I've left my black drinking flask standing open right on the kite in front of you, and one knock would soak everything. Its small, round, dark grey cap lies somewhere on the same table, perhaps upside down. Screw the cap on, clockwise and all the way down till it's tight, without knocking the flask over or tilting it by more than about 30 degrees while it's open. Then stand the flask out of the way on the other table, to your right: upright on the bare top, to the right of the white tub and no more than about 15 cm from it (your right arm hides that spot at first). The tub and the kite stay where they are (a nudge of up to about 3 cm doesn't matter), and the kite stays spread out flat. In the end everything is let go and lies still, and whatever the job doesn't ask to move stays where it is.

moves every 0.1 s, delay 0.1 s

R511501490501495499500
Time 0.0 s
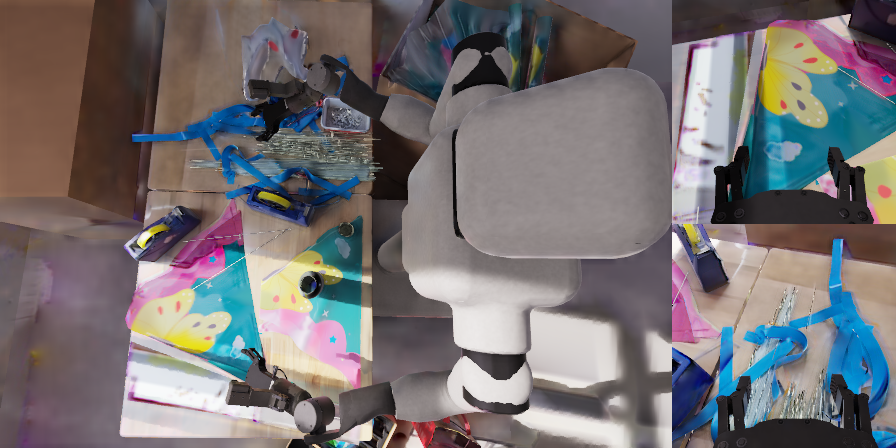C581 R440737360421559482477499597072e565698339 L435736195421557523529501596073e567694191

R522502480503489497500
R527503477504487497500
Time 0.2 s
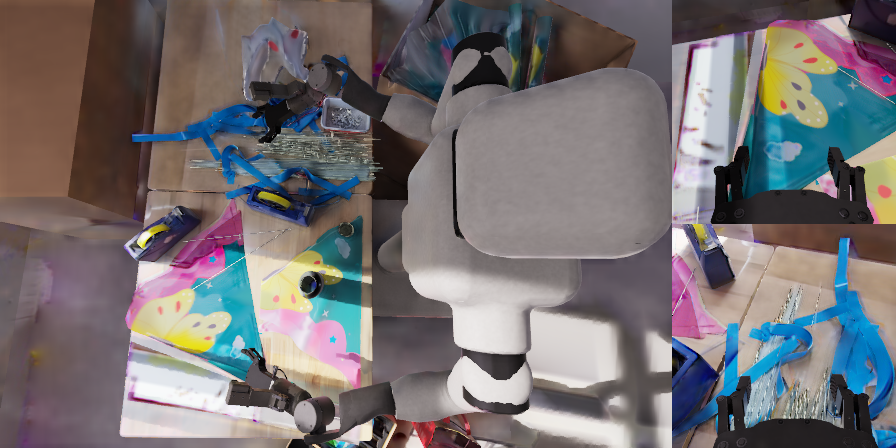C581 R443738357423560479472499596072e567698340 L435736195421557523529501596073e567694191

R527503477504488497500
R528504477503488497500
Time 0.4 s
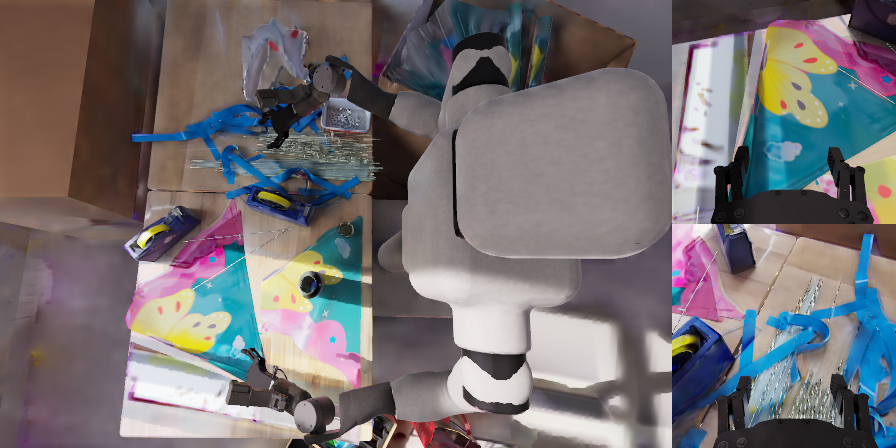C581 R448738353426562473464497593072e572697342 L435736195421557523529501596073e567694191

R527504476503487497500
R527505477503488497500
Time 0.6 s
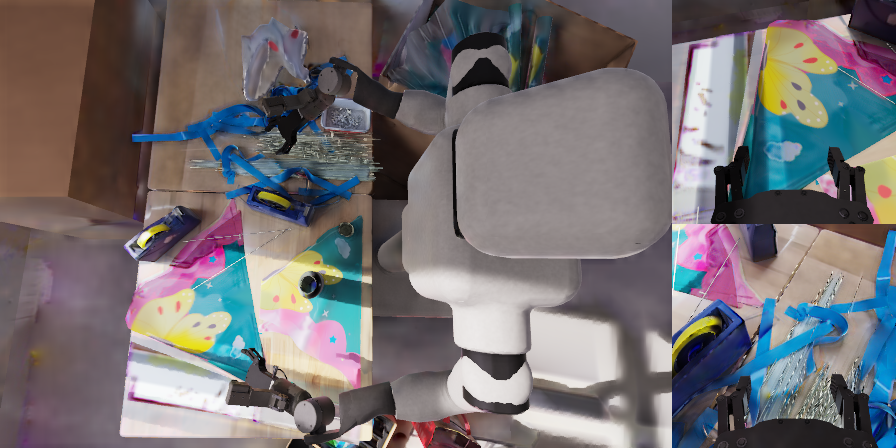C581 R454739348430564468456496590072e576696344 L435736195421557523529501596073e567694191

R527504476503488497500
R528505476504488497500
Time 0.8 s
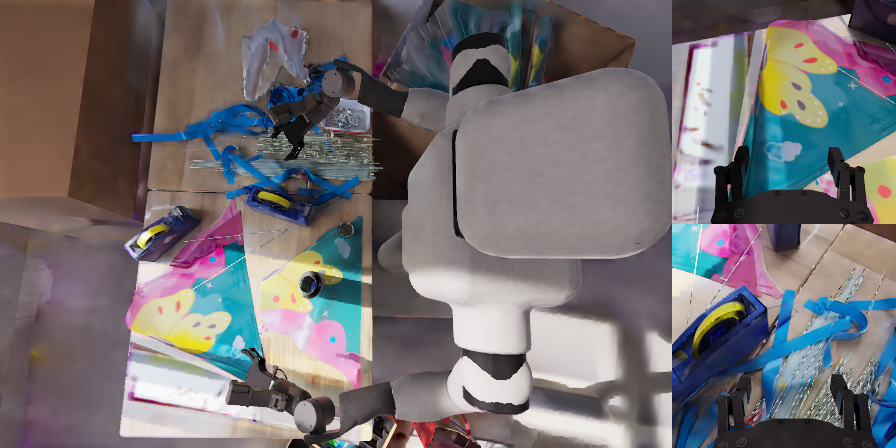C581 R459740343434566464448495585072e579694345 L435736195421557523529501596073e567694191

R527505476504487498500
R528506476503487497500
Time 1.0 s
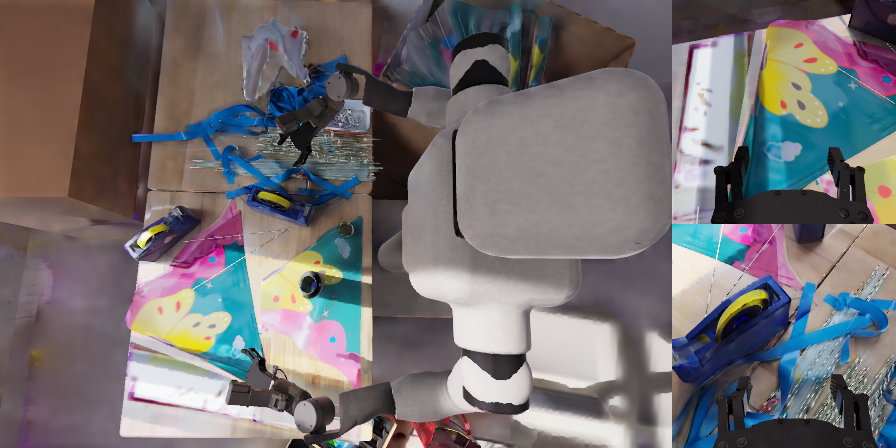C581 R465741338439569460441494580072e583693347 L435736195421557523529501596073e567694191

R527507477503488497500
R527507476503488497500
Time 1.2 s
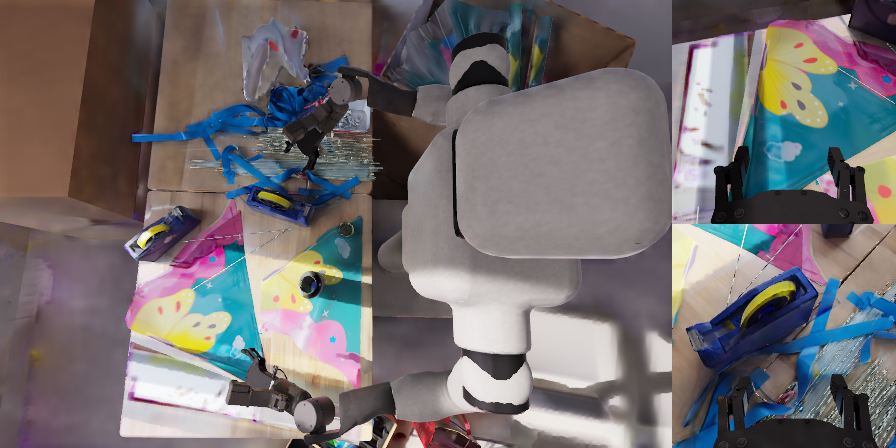C581 R470742334444571456434494575072e585691349 L435736195421557523529501596073e567694191

R528508476503488497500
R527508477503488497500e510490515
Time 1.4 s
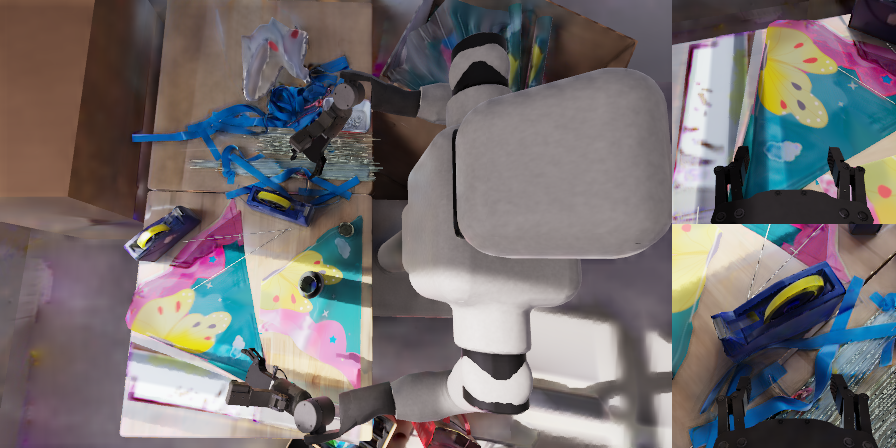C581 R476744329450573454428493569072e588690350 L435736195421557523529501596073e567694191

R527509476503487497500e508490516
R527510477503487497500
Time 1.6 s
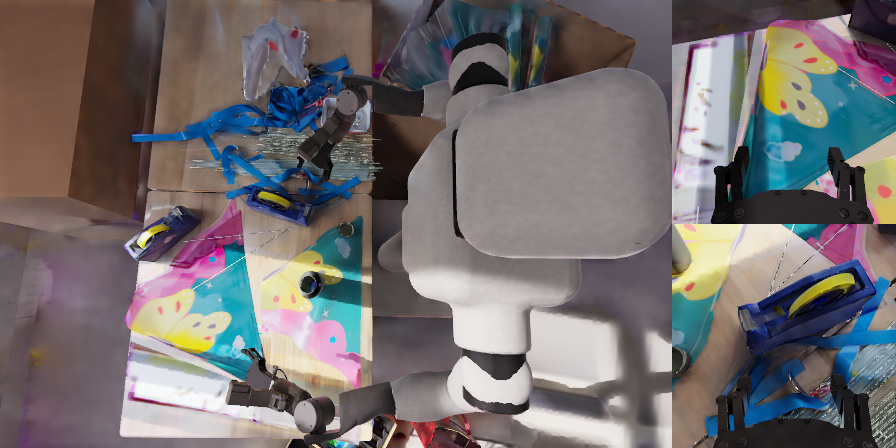C581 R481746324455575451422494562072e590688353 L435736195421557523529501596073e567694191

R528510476503487497500
R527511477503487497500
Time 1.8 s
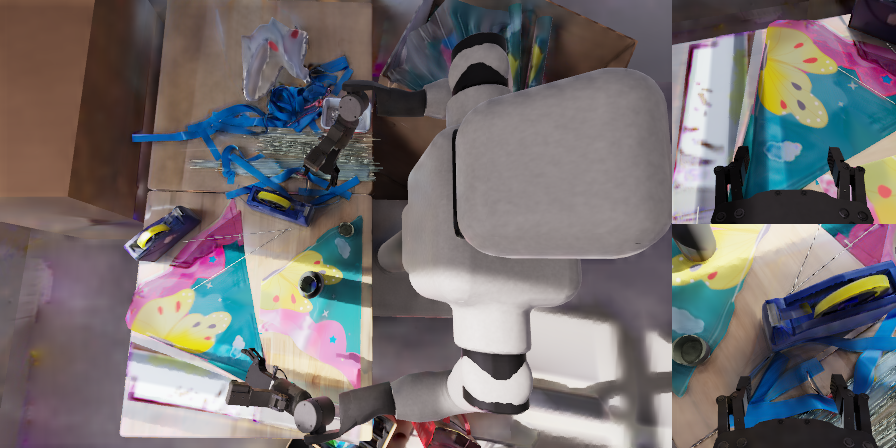C581 R487748320461577449416494554072e591686355 L435736195421557523529501596073e567694191

R527512477502487497500
R526513478503487497500
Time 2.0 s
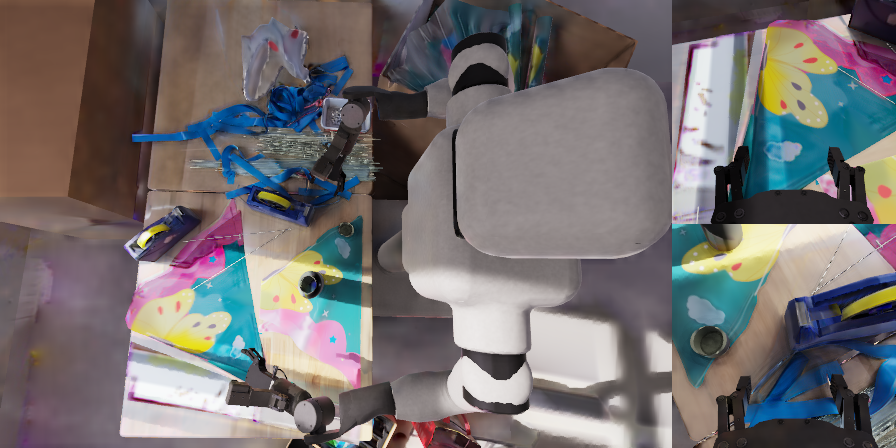C581 R492750315468579448412495546072e591685357 L435736195421557523529501596073e567694191

R527514478503487496500e495495516
R516508486501492498500e495495514
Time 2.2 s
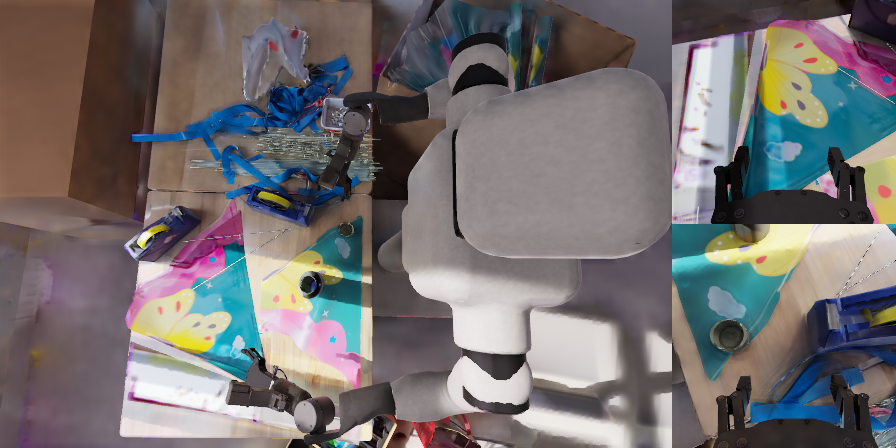C581 R497753311474581447408496538072e591684359 L435736195421557523529501596073e567694191

R512509489502493498500
R514511488503492498500
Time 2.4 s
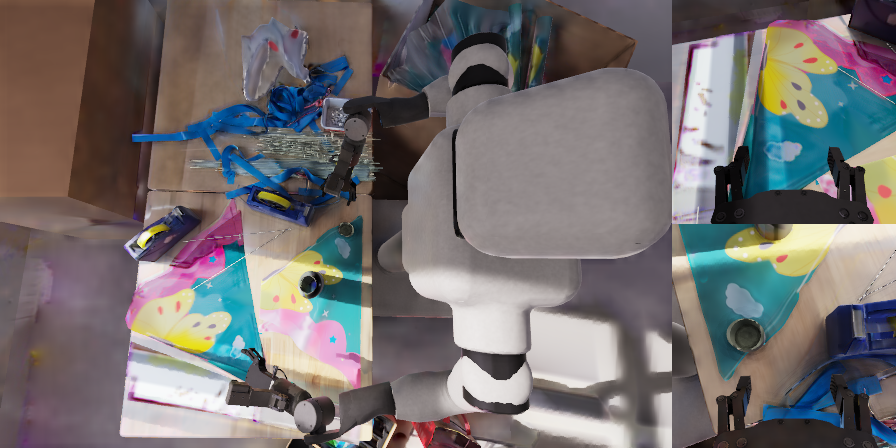C581 R500755308479582446406497533072e590684361 L435736195421557523529501596073e567694191

R515510487502492498500
R509506493501495499500
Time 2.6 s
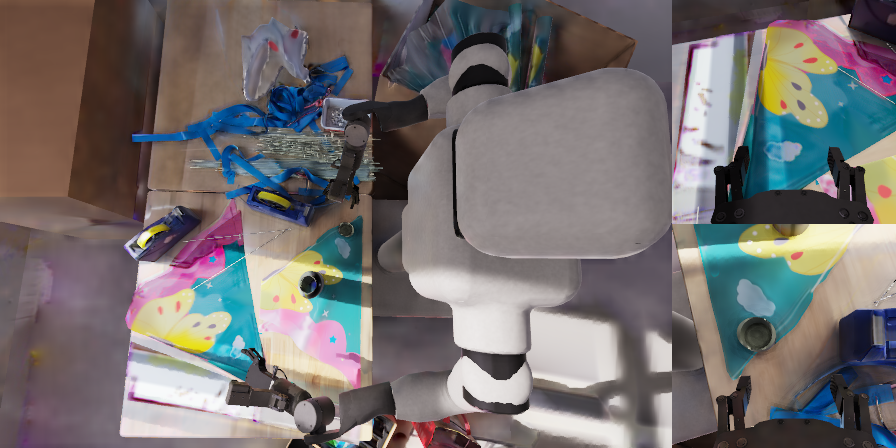C581 R503757305483583447404498527072e589684362 L435736195421557523529501596073e567694191

R507505494500496499500e494498508
R507506494501496499500e493498509
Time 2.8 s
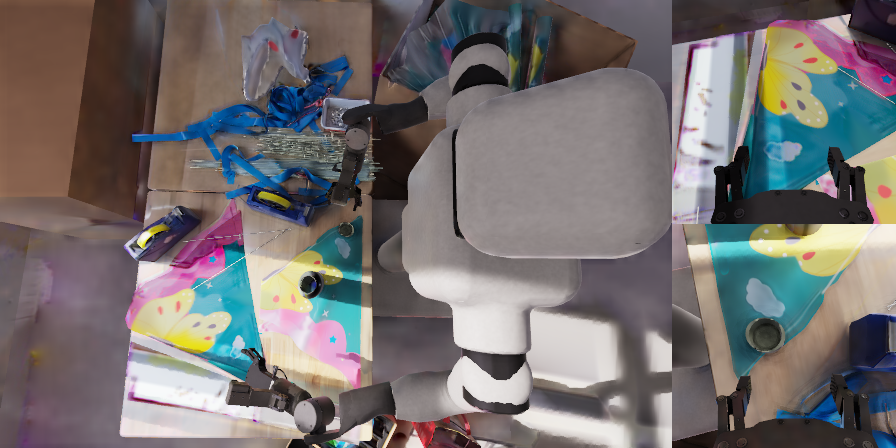C581 R505758304485583447403498524072e588684363 L435736195421557523529501596073e567694191

R507507495502496499500
R506505495501496499500
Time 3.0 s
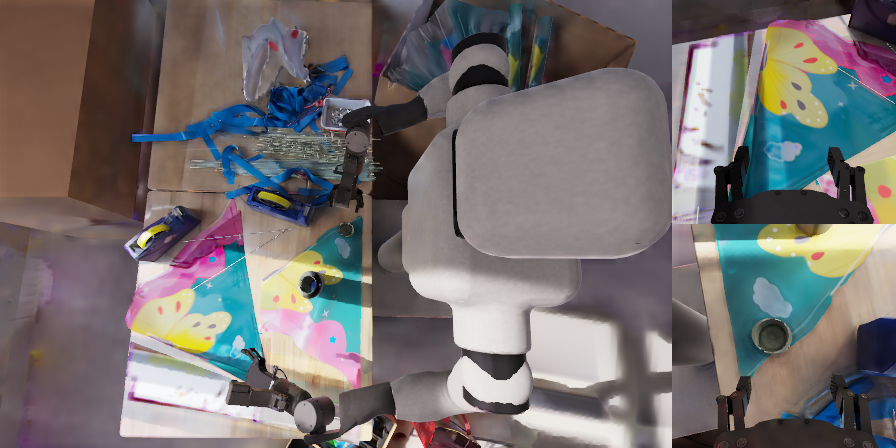C581 R506759303487584447402499522072e587683364 L435736195421557523529501596073e567694191

R505504496501497499500
R504504497501497500500
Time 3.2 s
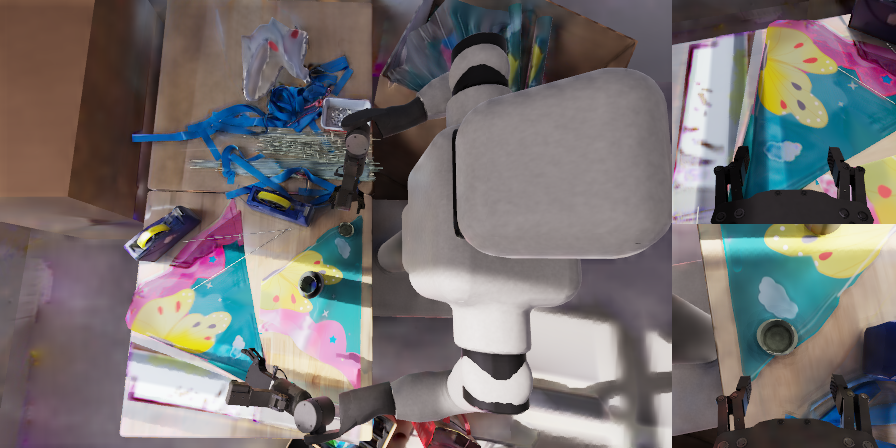C581 R507760302489584447402499519072e586684365 L435736195421557523529501596073e567694191

R505504496500497499500
R505504496500497499500
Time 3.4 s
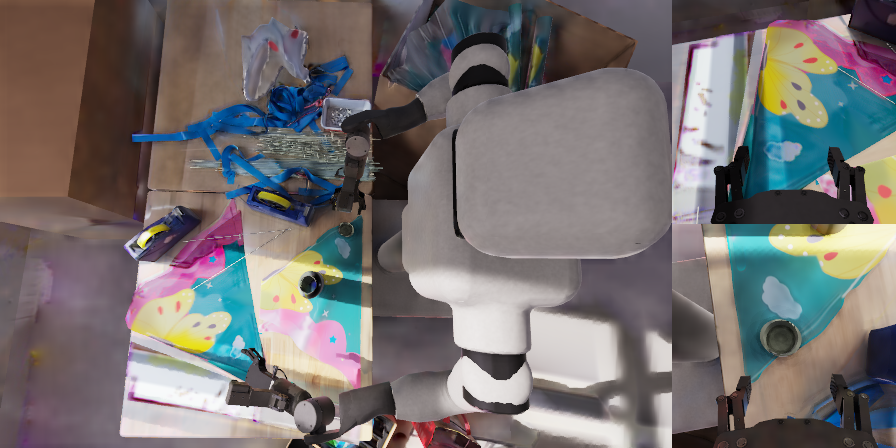C581 R508761301490584447402500518072e586684365 L435736195421557523529501596073e567694191

R503503498e494498507
R501502499e495498507
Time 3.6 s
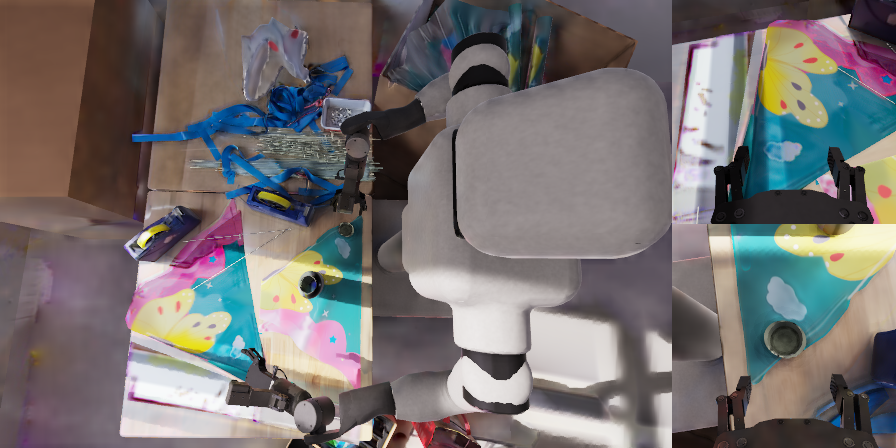C581 R509762300492584447401500516072e585684365 L435736195421557523529501596073e567694191

hold
hold
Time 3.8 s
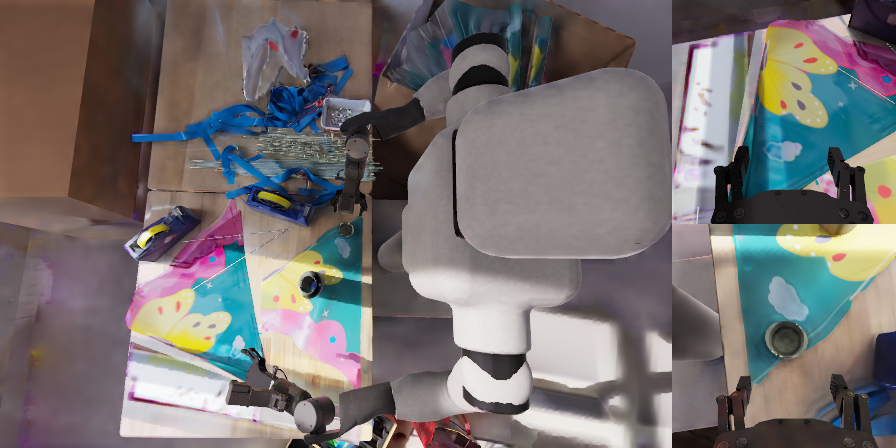C581 R509762300492584447401500515072e584684366 L435736195421557523529501596073e567694191

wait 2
R500510493
R499521485
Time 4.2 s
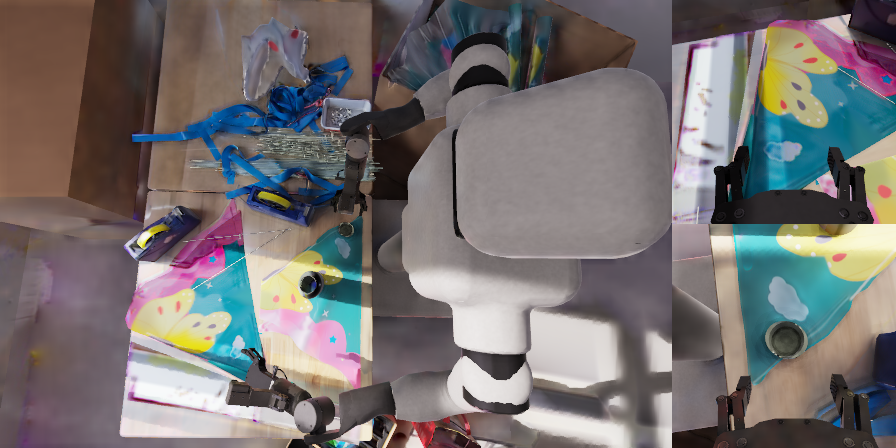C581 R509763300492585447401500516072e584684366 L435736195421557523529501596073e567694191

R500524481
R499522483
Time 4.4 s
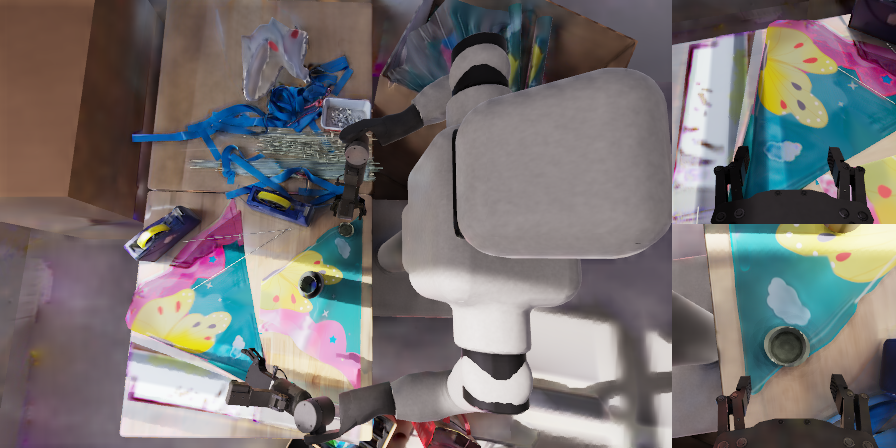C581 R509768297492585448401500516072e583686363 L435736195421557523529501596073e567694191

R500515488
R499512490
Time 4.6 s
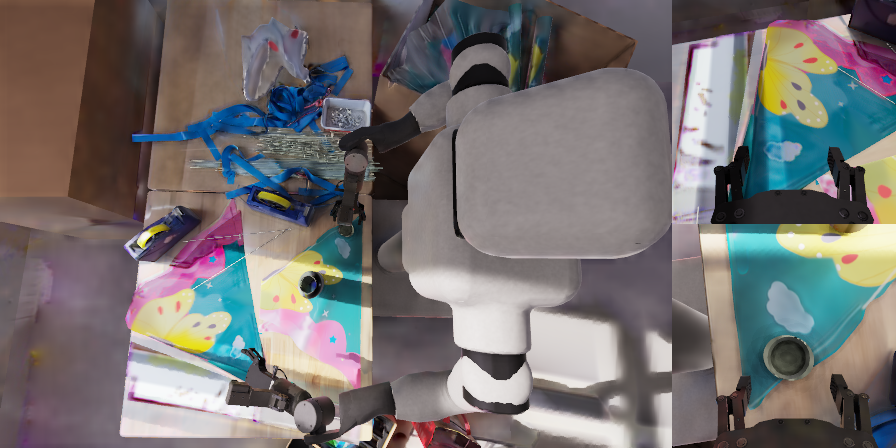C581 R509772294492585448401500516072e581688361 L435736195421557523529501596073e567694191

R499511491
R499510491
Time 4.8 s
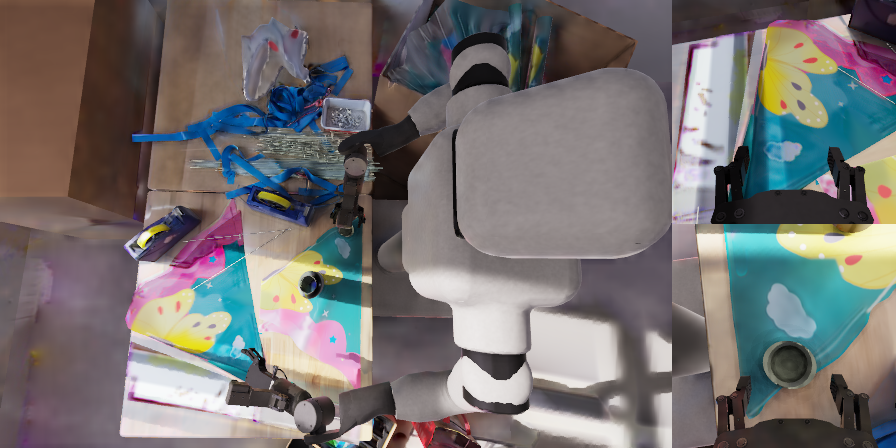C581 R509774292492585448401500516072e581689359 L435736195421557523529501596073e567694191

R499508492
R499504495
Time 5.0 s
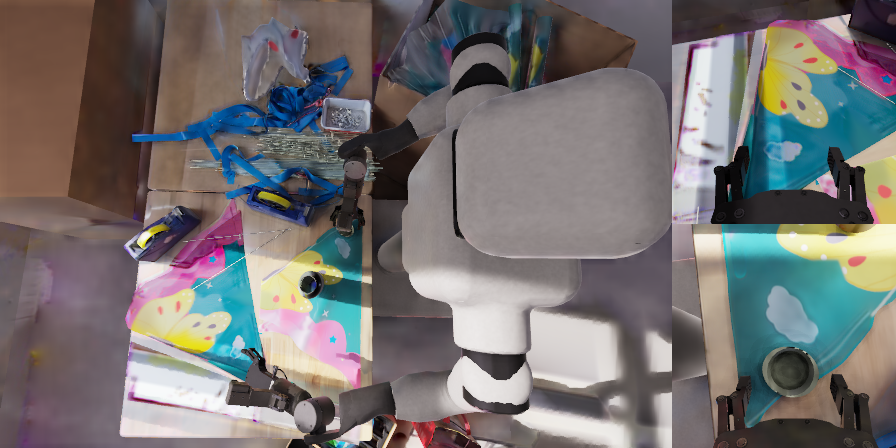C581 R509776291492585448401500516072e580690358 L435736195421557523529501596073e567694191

R500503496
R499505496
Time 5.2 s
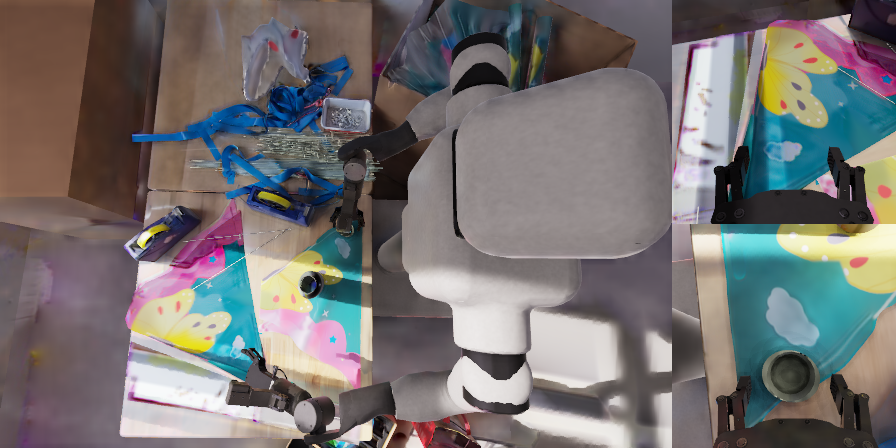C581 R508777290492585448401500516072e580690357 L435736195421557523529501596073e567694191

R499506495
R499505495
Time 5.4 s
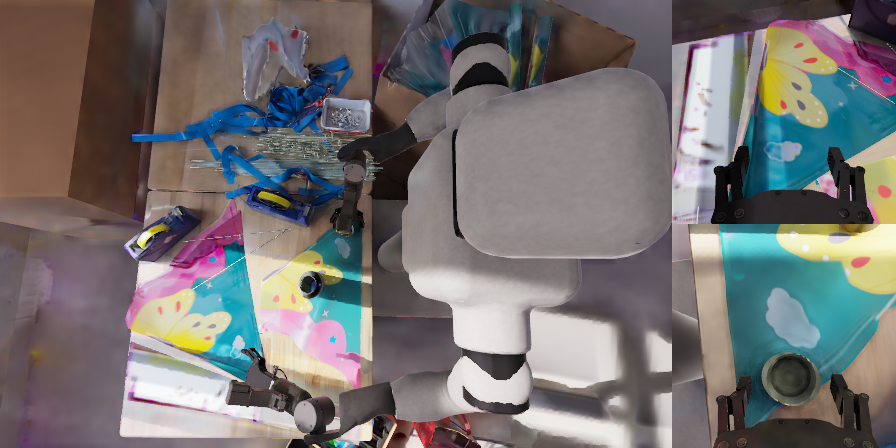C581 R508778290492585448401500516072e579691357 L435736195421557523529501596073e567694191

R500505494
R500503496
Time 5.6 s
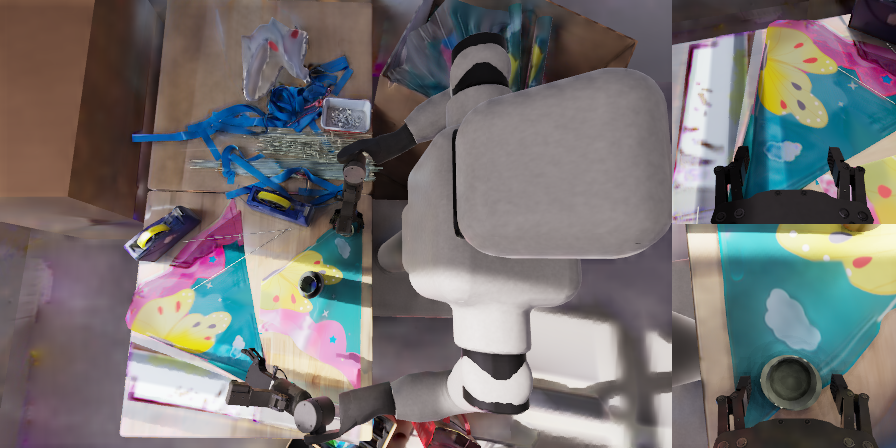C581 R508780289492585448401500516072e579691356 L435736195421557523529501596073e567694191

R500500498
R499499498
